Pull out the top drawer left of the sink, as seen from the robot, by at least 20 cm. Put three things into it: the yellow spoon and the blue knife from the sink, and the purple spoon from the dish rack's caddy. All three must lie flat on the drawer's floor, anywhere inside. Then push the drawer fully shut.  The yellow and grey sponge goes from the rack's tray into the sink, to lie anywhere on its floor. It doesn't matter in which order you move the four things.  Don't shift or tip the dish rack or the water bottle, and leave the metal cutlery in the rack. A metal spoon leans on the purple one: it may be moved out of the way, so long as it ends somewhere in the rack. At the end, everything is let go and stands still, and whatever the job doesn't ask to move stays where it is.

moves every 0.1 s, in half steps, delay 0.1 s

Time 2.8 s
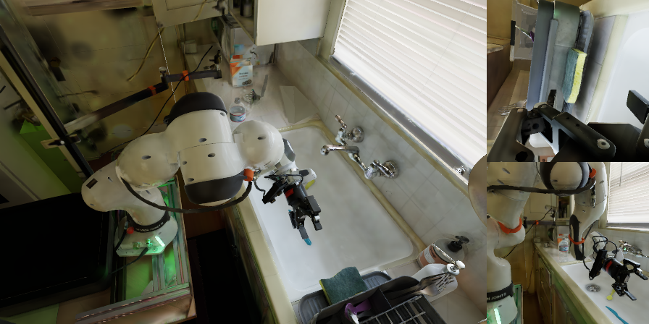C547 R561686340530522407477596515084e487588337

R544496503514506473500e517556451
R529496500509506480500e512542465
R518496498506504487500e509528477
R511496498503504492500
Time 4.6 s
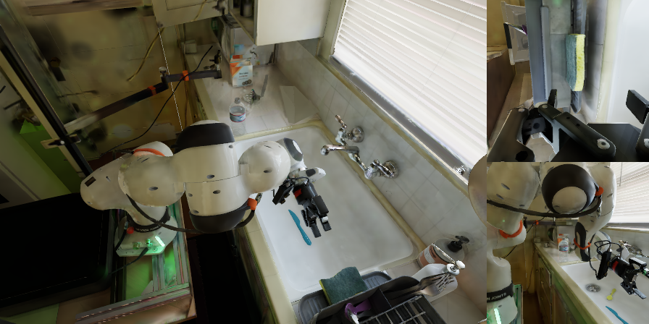C547 R568686340531524408493597523080e489598328

R525528406491496499488
R528534398492494502480
R530536402493494503490
R531530419496494502490
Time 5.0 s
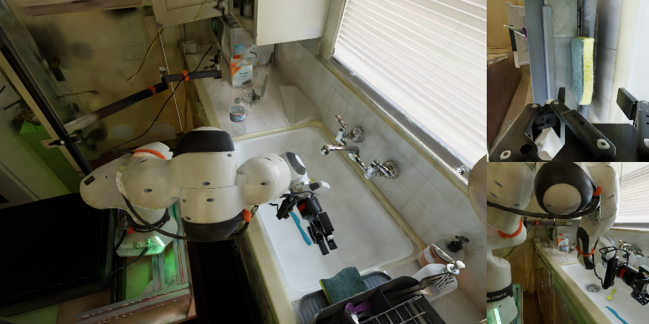C547 R571688327532518407496598518060e487599324

R530522435498494503500
R529518450499494504500
R528514459501494506500
R522512474501494506500
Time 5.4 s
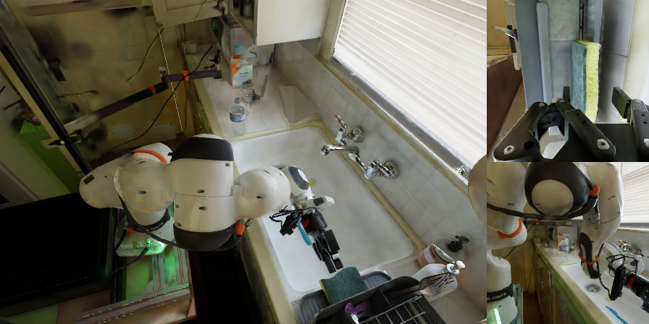C547 R574691316532516407497599516054e486600320

R517510485501494506500
R513508495501494506500
R513508499501496506500
R511508498501496506460
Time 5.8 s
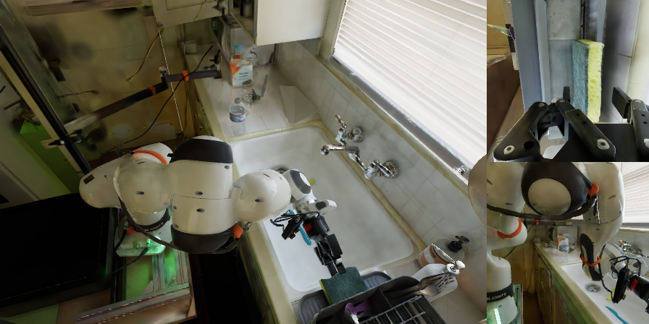C547 R575691314533516407497599515054e485600320

R512508496501496506460
R509506497501496506460
R507502497501496503460
R506498499499498502468
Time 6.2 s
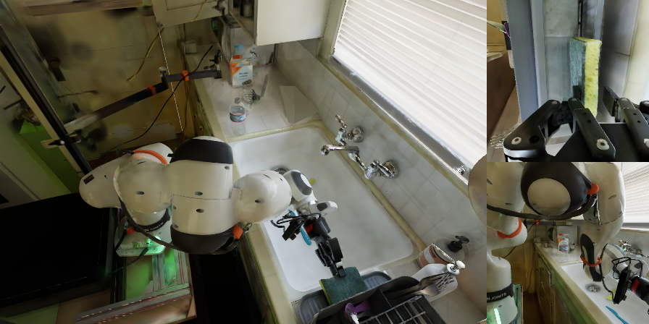C547 R576692313533517407494598516027e485600320

R503498499500498500478
R493492517502500501487
R486484534502500501487
R474484570508502503487
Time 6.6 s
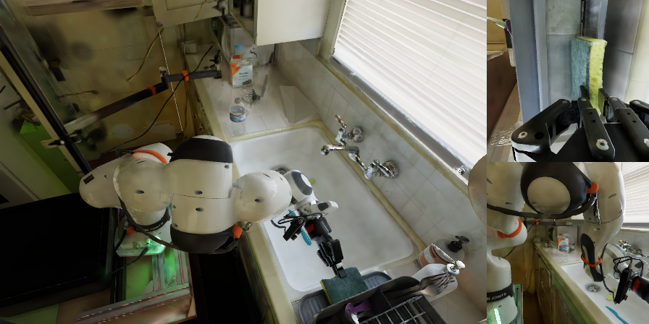C547 R577692313534517408494599516013e485599320

R458486600514504505490
R444490624517506507490
R434494636517506507490
R435498616515508506490
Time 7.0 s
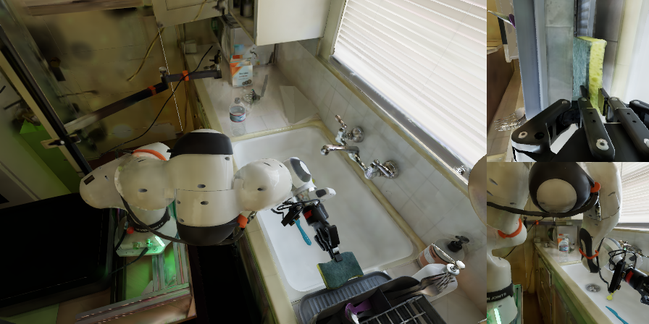C547 R575691327534524409491597523013e487598323

R441496586511510502488
R456494543506510502488
R465494512503510499488
R469496496501510498490
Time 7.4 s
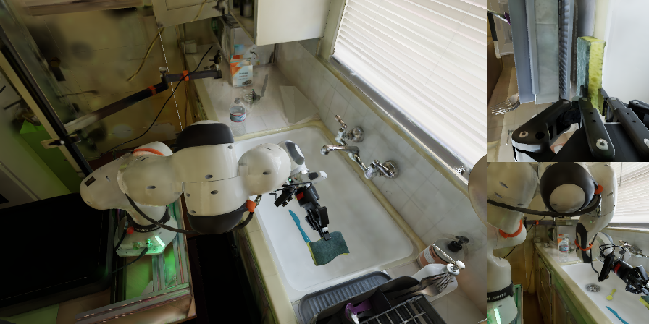C547 R571691341534531411488595528012e489597328

R468496493500512500490
R470496494500510500490
R470494494500510500490
R476494496501508498490
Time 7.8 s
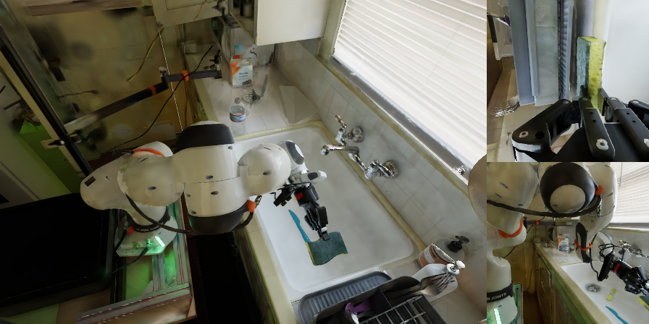C547 R570691341533531411488595529012e489598327

R483496496501506498490
R491498499
hold
hold
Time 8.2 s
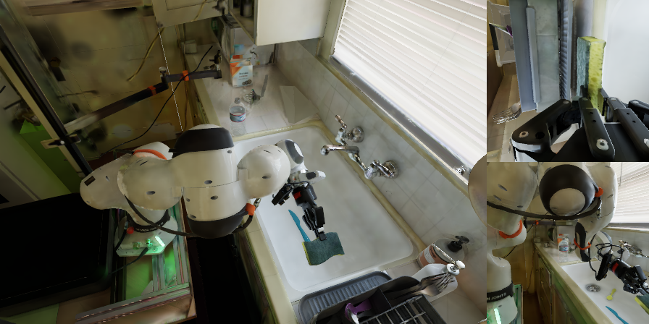C547 R567690341530531410490595529012e489598326

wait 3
R498516513506500502490
R498534528512500503490
R497570551526500508490
R498600571537498513490
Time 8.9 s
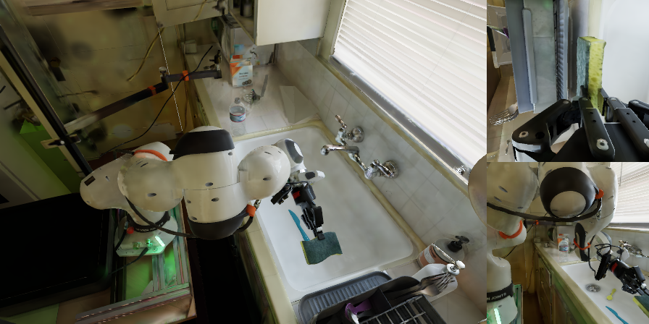C547 R566692342529534411489594532012e489600325

R505628571541498514490
R515642563541500514490
R532654531535502512490
R547662506528502509490
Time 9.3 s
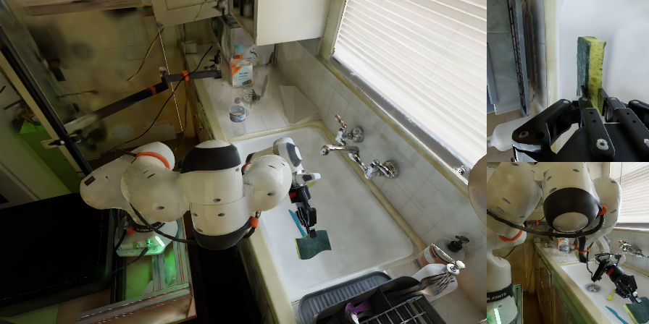C547 R564708352527551419483586548012e492607323

R559654485518500505490
R563642478513498502490
R555616484509496501490
R546594493504494501490
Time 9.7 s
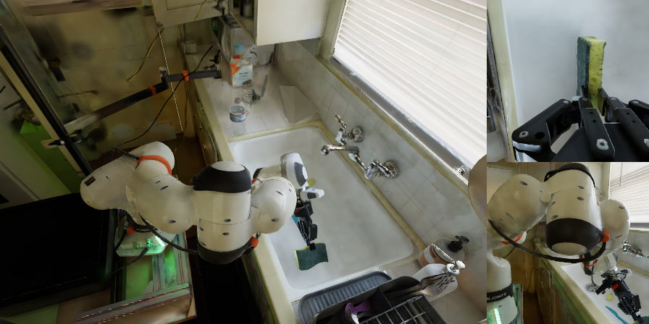C547 R568729349523560423482580557012e494619321

R539574503503494499490
R534562506501492498490
R532544507501492498529
R530528506499492497529
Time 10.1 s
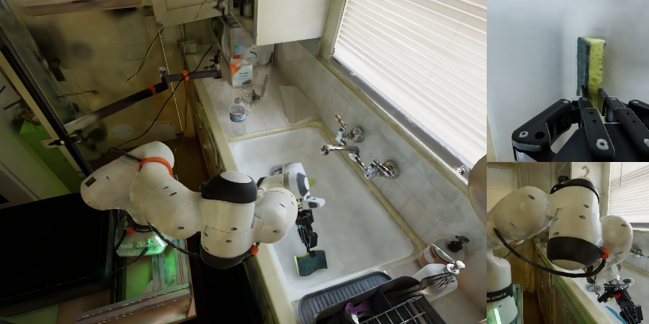C547 R570739348522562424482579559012e496626321

R529518503499492497529
R529512503499492497520
R528510502499492497511
R528512502499492497500
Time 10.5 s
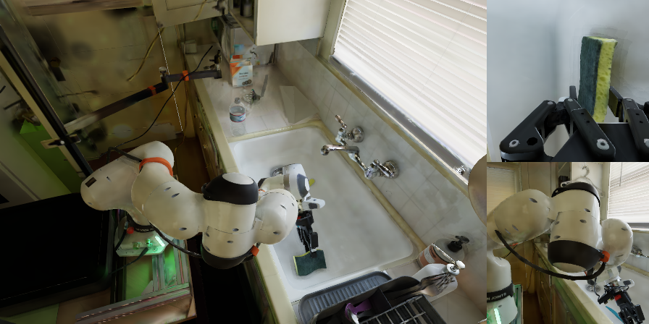C547 R570741348522562425482578559040e497628322

R522510500498492499500
R514506500498494499500
R507502500
hold
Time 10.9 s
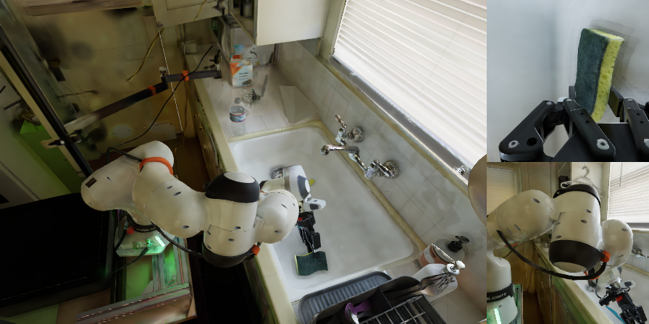C547 R573742348525561425481579558041e497628323

hold
hold
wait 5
R491490523
R483482546
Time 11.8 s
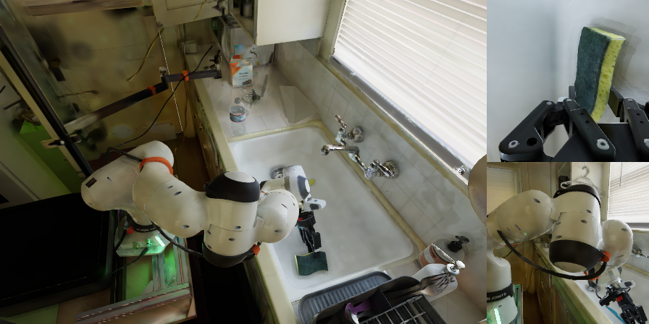C547 R573742349525561425481579558041e498628323

R461464585507502505500
R437448614513504506500
R411432633518508510500
R399424637522510510500
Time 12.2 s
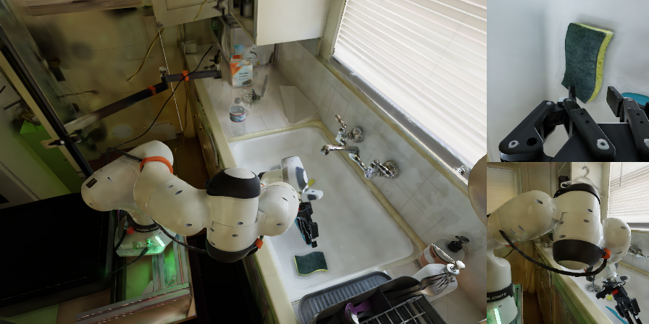C547 R570739361526566429478575562041e499627325

R391418631522510510500
R387412624522510510500
R380408612523508509500
R377402605524508507500
